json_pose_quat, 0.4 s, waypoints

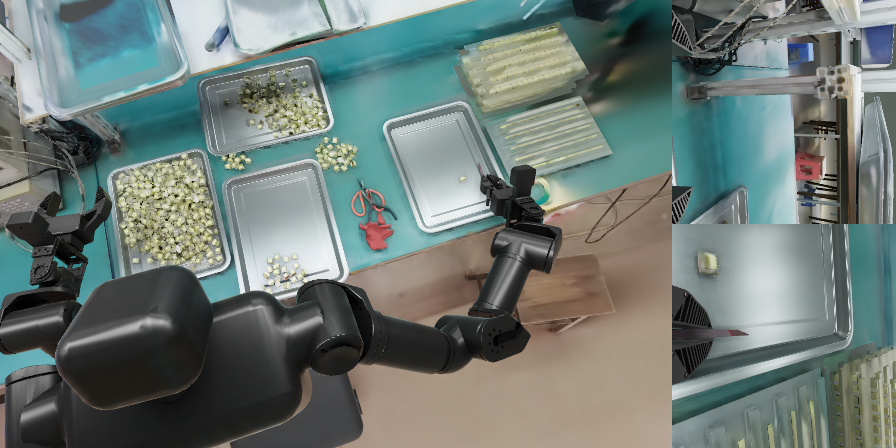R 269 -778 19, 77 -9 -63, -11 -99 0, 8. L 475 221 229, 95 -16 -27, -17 -99 1, 94. Camera -22 -232 1062, 27 -9 -96, -30 -95 0
{"right": {"position": [0.269, -0.778, 0.019], "rotation": [0.023, 0.901, -0.052, 0.429], "gripper": 0.008}, "left": {"position": [0.475, 0.221, 0.229], "rotation": [0.056, 0.795, -0.063, 0.600], "gripper": 0.094}}

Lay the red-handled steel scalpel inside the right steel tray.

{"right": {"position": [0.272, -0.776, 0.018], "rotation": [0.023, 0.901, -0.049, 0.430], "gripper": 0.000}}
